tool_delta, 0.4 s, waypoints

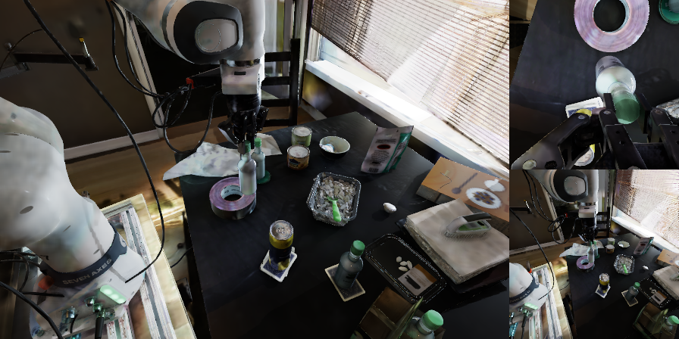R -33 362 504, -1 100 -1, 71 2 70, 26. Camera 647, -2 66 75, 100 3 0

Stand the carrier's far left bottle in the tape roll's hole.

R585507547498500503474
